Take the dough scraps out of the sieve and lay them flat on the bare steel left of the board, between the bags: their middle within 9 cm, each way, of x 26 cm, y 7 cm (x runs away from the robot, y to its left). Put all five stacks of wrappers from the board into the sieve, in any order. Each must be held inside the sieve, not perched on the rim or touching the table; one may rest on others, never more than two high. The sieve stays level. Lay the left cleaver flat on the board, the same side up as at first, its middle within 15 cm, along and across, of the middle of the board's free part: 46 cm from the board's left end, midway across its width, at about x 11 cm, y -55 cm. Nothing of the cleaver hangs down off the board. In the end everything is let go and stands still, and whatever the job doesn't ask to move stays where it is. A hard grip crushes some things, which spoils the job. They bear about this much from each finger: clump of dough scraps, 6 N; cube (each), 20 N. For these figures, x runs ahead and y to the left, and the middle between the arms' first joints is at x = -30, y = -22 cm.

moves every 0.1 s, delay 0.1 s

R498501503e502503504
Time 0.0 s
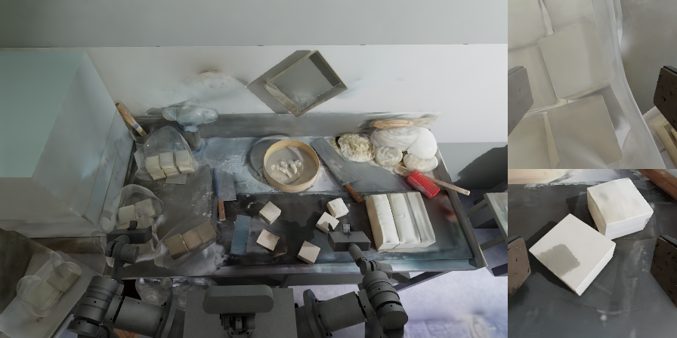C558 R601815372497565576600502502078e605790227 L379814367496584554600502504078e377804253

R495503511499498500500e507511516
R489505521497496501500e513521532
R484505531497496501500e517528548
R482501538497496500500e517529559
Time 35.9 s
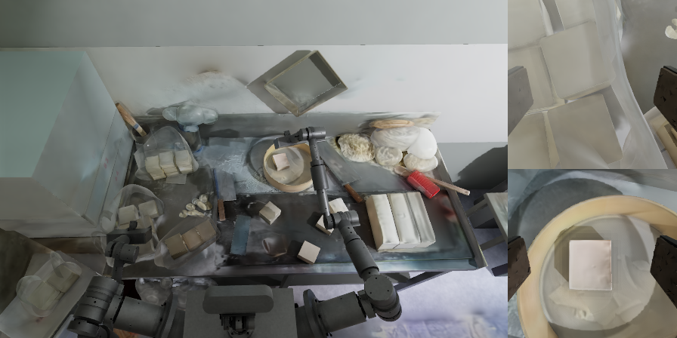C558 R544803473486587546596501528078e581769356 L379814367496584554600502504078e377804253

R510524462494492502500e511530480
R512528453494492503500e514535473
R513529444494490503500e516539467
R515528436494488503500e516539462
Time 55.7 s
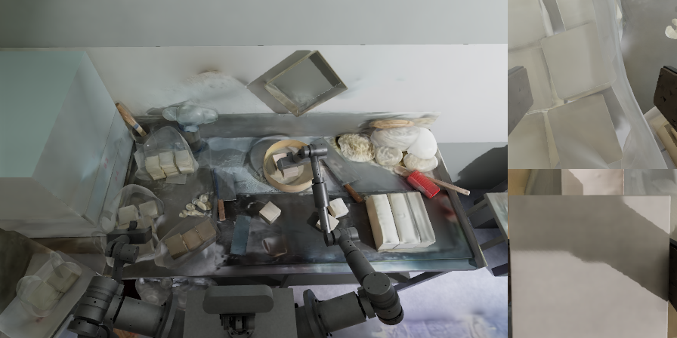C558 R549818453490593535597500526075e582781346 L379814367496584554600502504078e377804253

hold
hold
hold
hold
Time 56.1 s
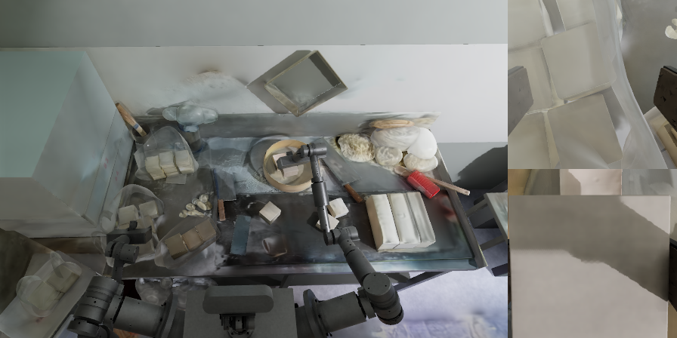C558 R549818453491593535597500526075e582782346 L379814367496584554600502504078e377804253

hold
R500517501e500505495
R500551501e501514486
R501558499e502515485
R500531496e501508491
R500505499
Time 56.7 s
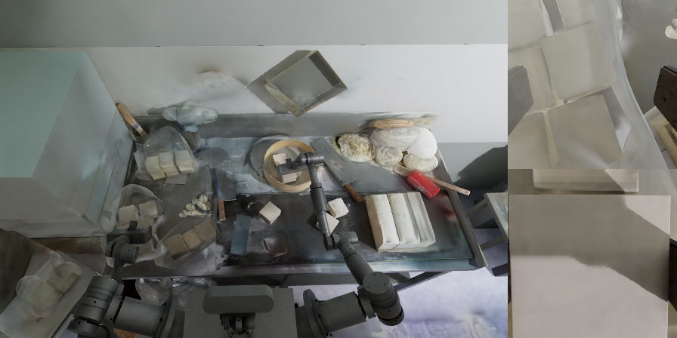C558 R549836453490593534597500526075e582785343 L379814367496584554600502504078e377804253

hold
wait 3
R500501500
R500504500
R500504500
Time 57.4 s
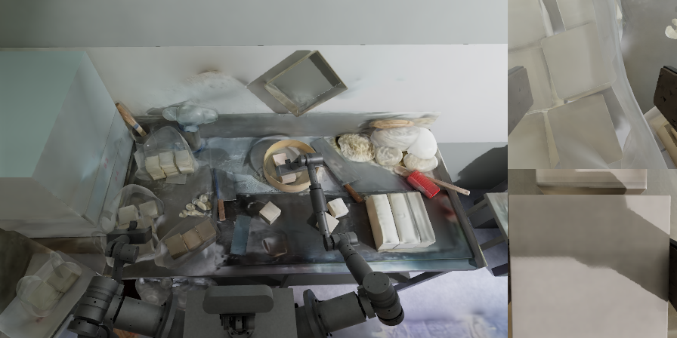C558 R549836453490593535597500526075e582785342 L379814367496584554600502504078e377804253

R500504500
R500504500
R500504499
R500504500
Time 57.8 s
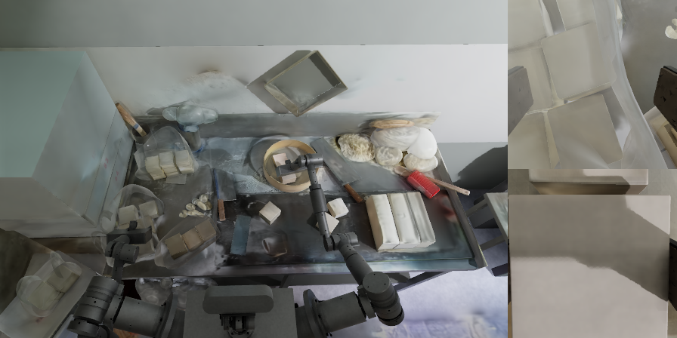C558 R549837453491593535597500526076e582785342 L379814367496584554600502504078e377804253

R500505500
R499505499
R499504500
R500502500
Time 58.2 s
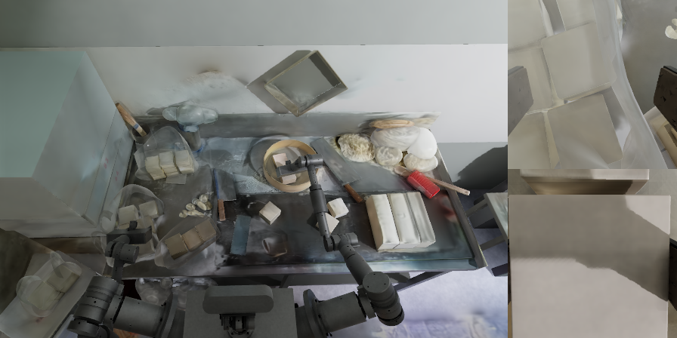C558 R549839454491593535597500526076e582786342 L379814367496584554600502504078e377804253

hold
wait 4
R500500500500501500514
hold
hold
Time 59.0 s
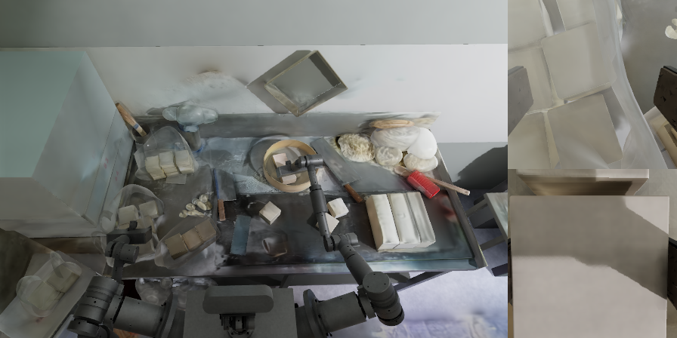C558 R550839454491593535597500525077e582786342 L379814367496584554600502504078e377804253

hold
hold
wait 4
R499477501e500495505
R500433501e499485516
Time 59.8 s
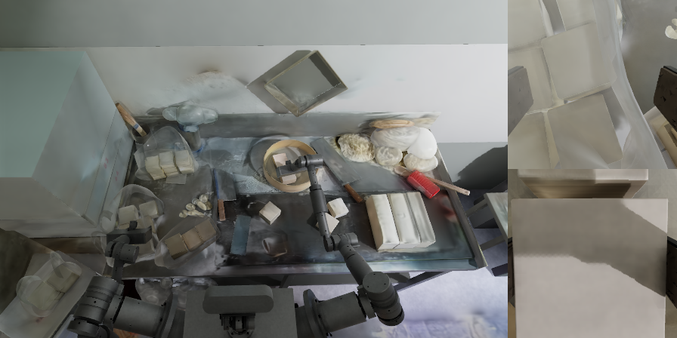C558 R549836453491593535597500525077e582784343 L379814367496584554600502504078e377804253

R499426500e498482518
R499461501e500490509
R500493499
hold
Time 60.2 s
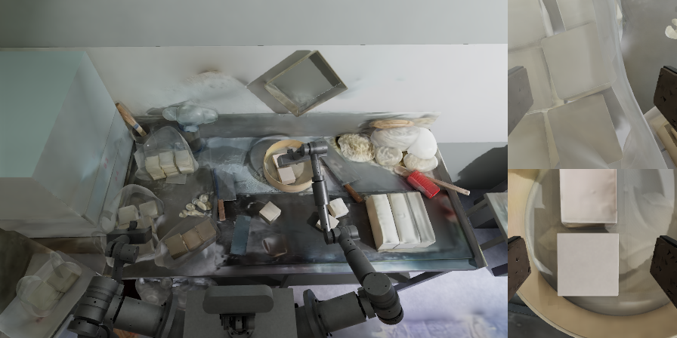C558 R549815455491593536597500525077e582780347 L379814367496584554600502504078e377804253

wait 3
R499501499e500501499
R496505493498503499500e497502498
R493509486497506498500e493503496
R488511480496508497500e489505494
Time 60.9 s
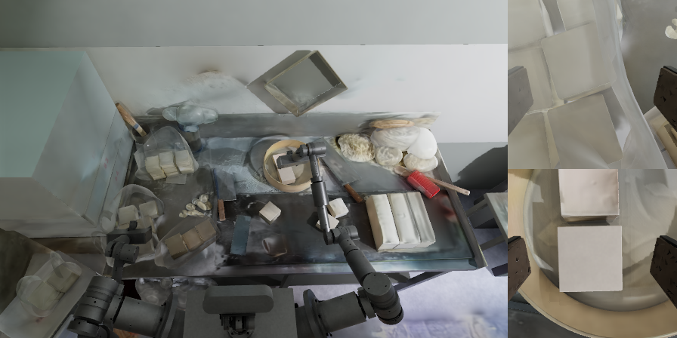C558 R548817451494594534598499520077e580781346 L379814367496584554600502504078e377804253

R485512474495511496500e486504493
R484512470495513495500e483505491
R483511467496515493500e481506489
R482509464497517492500e481506488
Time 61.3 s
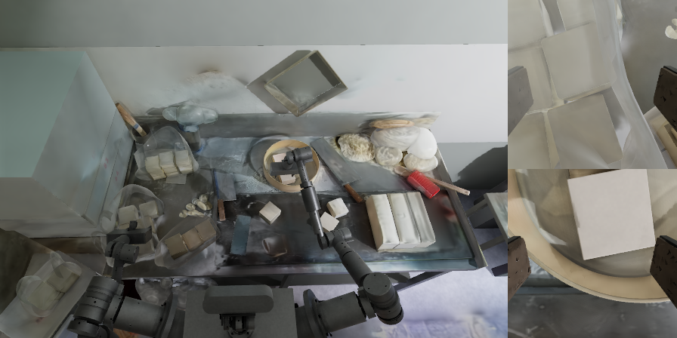C558 R542823439508596527600492499077e574783342 L379814367496584554600502504078e377804253

R482507462499517493500e480507486
R483504461501518492500e480507484
R483500461503519492500e480505485
R484498463504518493500e481505485
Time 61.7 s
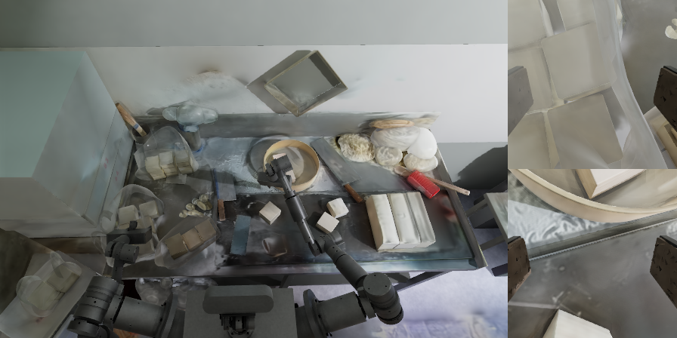C558 R535825422526594523594481470077e566785336 L379814367496584554600502504078e377804253

R485496464505517493500e481504485
R487493466507517494500e483503485
R488492470508515494500e485503486
R490493474507513495500e487502489
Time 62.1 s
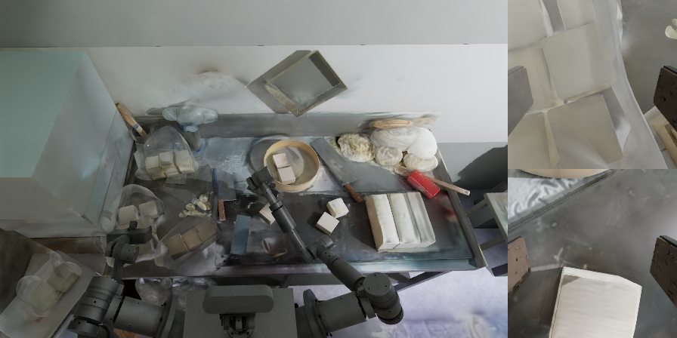C558 R529822407541588524580478445077e559787330 L379814367496584554600502504078e377804253

R491493479506510497500e490501491
R494494485505507498500e493501493
R496497491503504499500e495500496
R499499497e498500499
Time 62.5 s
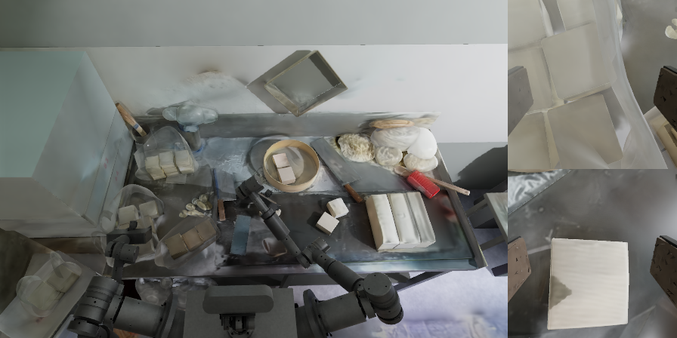C558 R527820401547585525573479435077e555788327 L379814367496584554600502504078e377804253

R500500499
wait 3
R499505498
R498511496
R497512495500501500500
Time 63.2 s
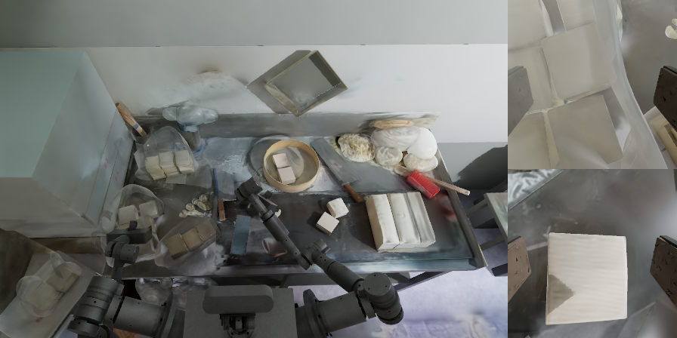C558 R526821399547585525572479434077e555788326 L379814367496584554600502504078e377804253

R497511495
R498508497
R500507499
R500508500e505501504
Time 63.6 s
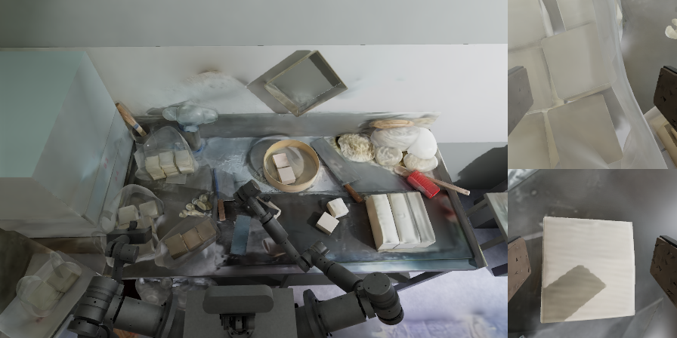C558 R525825398547585524572479434077e555789324 L379814367496584554600502504078e377804253

R500506499e505500505
R501504499
R502504500
R502503498
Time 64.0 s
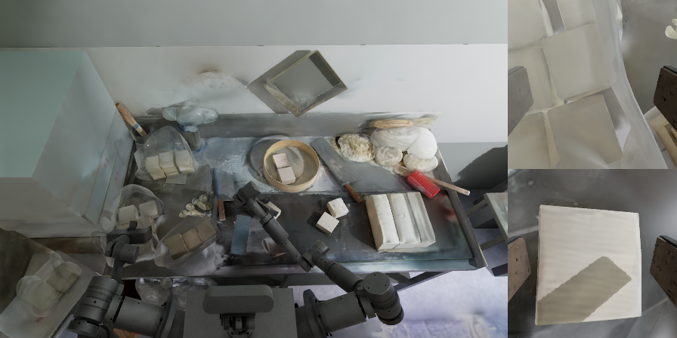C558 R525828397547585524572479434077e556790324 L379814367496584554600502504078e377804253

R503501497
R503500498
R502500499501501501500
R501502499504501504500
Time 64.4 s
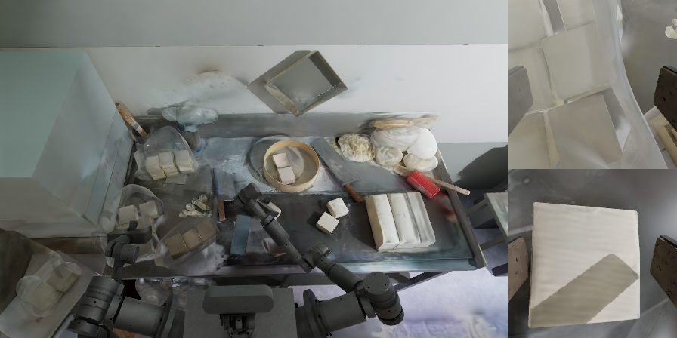C558 R526828397546585525572480434077e558792323 L379814367496584554600502504078e377804253

R501504499506500506500e516512492
R502505498506500506500e518513492
R502505499505500506500
R501503500503500504500
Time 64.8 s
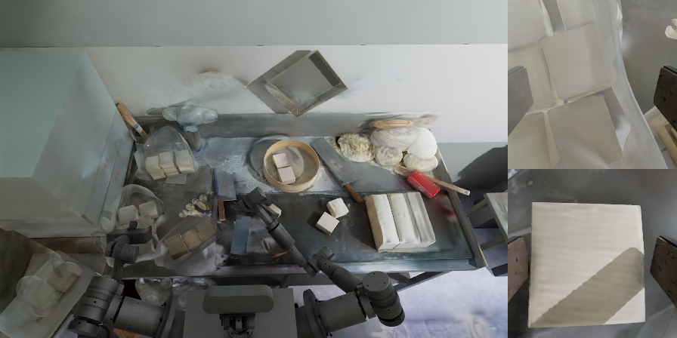C558 R526829396538587532573493432077e563796320 L379814367496584554600502504078e377804253

R501502500502500502500
R501504500502500502500
R501504500502500502500
R501504499502500502500
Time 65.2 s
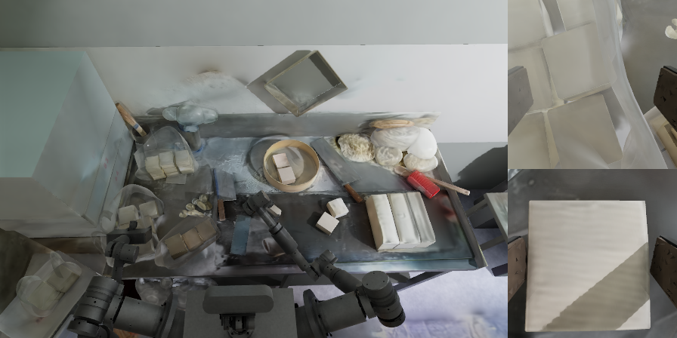C558 R526831396536587534573497432077e565798317 L379814367496584554600502504078e377804253

R500504499e508502502
R500504500e507501504
R501504501
R500504500
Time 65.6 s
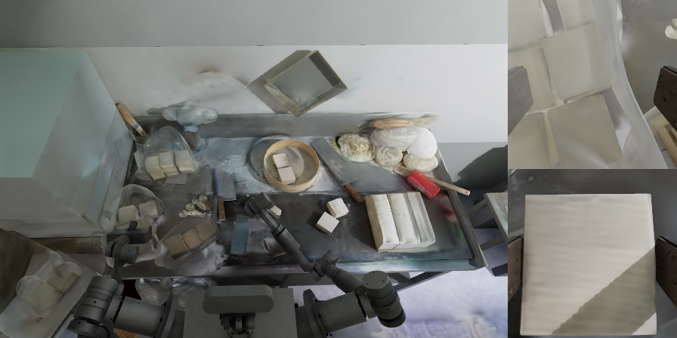C558 R526832396534587536573499432077e567799317 L379814367496584554600502504078e377804253

R500504500
R500504500
R500503500
hold
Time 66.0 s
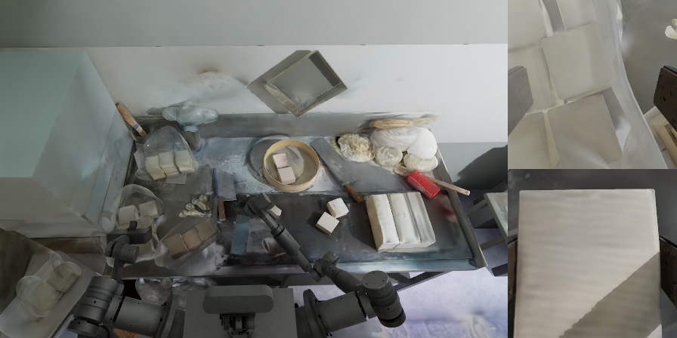C558 R526834396534587536573499432077e568799317 L379814367496584554600502504078e377804253

hold
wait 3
R500500500501500501495
R500499500501500501495
R500500500500500500495
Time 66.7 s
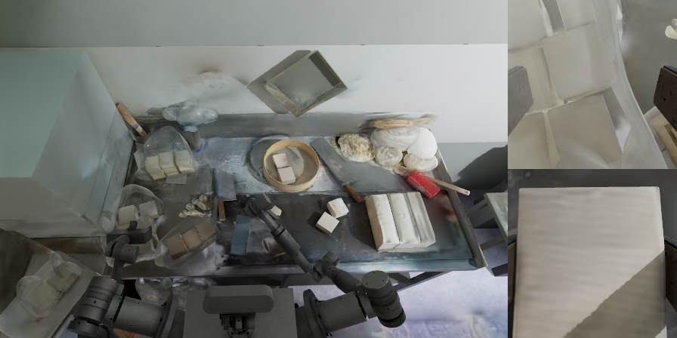C558 R526834396534587536573500432075e568799316 L379814367496584554600502504078e377804253

R500500500500500500495
R500500500500500500495
R500500500500500500508
hold
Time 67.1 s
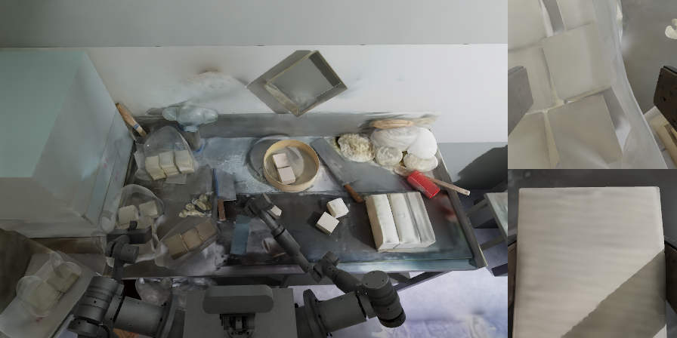C558 R526834396534587536573500432073e568799316 L379814367496584554600502504078e377804253

hold
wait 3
R500489502e498497505
R500462505e493490516
R500435506e488482526
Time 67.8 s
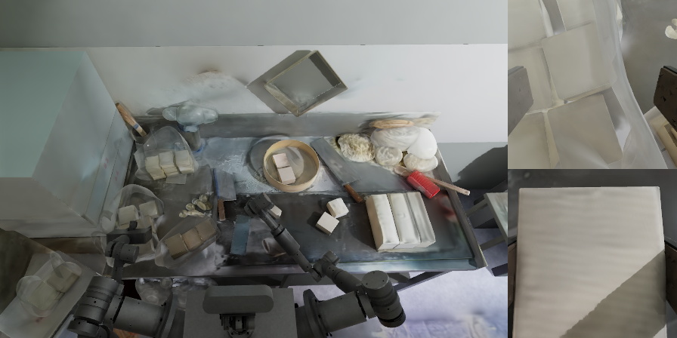C558 R527828396534587535573498432074e566797320 L379814367496584554600502504078e377804253

R500423502e485477530
R499430497e486477527
R499454497e490484518
R499482499e496494507
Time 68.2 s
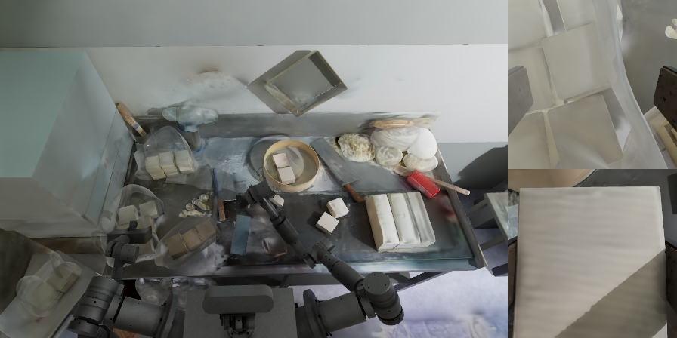C558 R526800396534587536573500432074e562790329 L379814367496584554600502504078e377804253

R500497500
R501500500
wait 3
R500501502500499500500e500500501
R502503510499497499500e502499503
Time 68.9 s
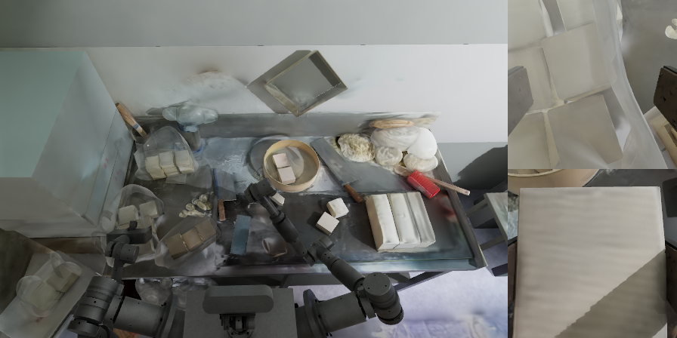C558 R527800396534587536574499432074e561788330 L379814367496584554600502504078e377804253

R505505520497494498500e504497507
R508508529496491498500e507496510
R511510537495488498500e510495512
R515512543495487499500e512494514
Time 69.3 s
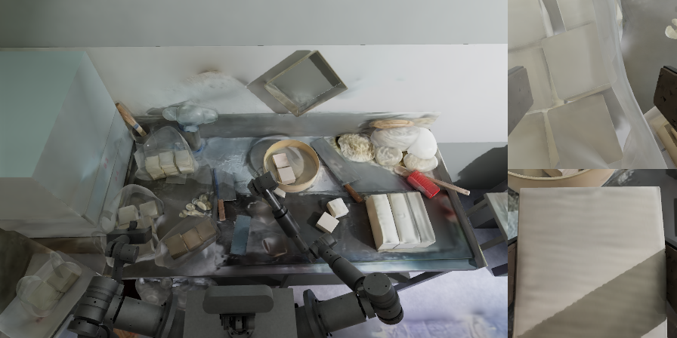C558 R530803408532588535582493444074e564787334 L379814367496584554600502504078e377804253

R517514548495485499500e514492516
R520515552494483499500e515490518
R522515554495483500500e515489518
R524514554496483502500e517488518
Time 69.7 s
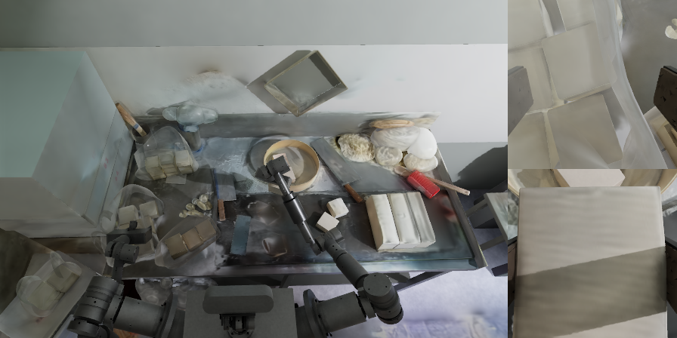C558 R537810430524591534594488467074e570783341 L379814367496584554600502504078e377804253

R525513554497482503500e518487519
R527511554499483503500e518486518
R527509551500484503500e518485518
R526506548501484504500e518484517
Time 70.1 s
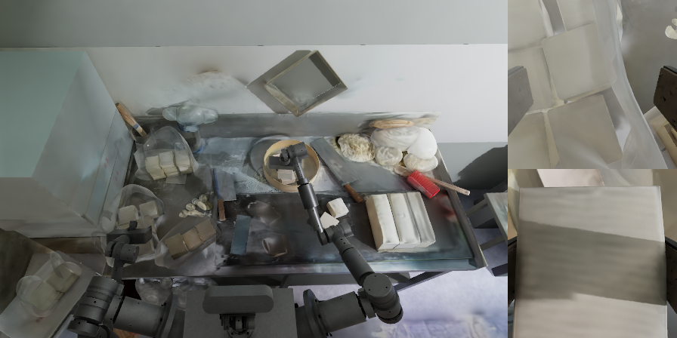C558 R548816453510593536600492495074e578778349 L379814367496584554600502504078e377804253

R526503545503485505500e518485515
R525500542504487504500e518485514
R524499538505489504500e516485513
R522497533505491504500e514488510
